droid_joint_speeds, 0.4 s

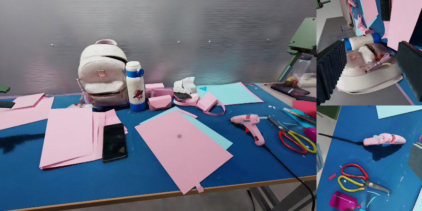R joints 52 52 -34 -70 146 105 -85, 477 -386 231, -15 31 -94, 91 42 0, 86. L joints -66 -3 49 -98 26 -76 -16, 486 457 186, 25 -91 -34, 5 36 -93, 53. Torso joints 386. Base. Head 0 34. Camera 137 1 394, 82 0 -57, 0 -100 0

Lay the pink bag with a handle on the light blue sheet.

[0.00, 0.00, 0.00, 0.00, 0.00, 0.00, 0.00, 0.00, 0.00, 0.00, 0.00, 0.00, 0.00, 0.00, 0.00, 0.39, 0.000, 0.039, 0.032, 0.000, 0.00, 0.00]
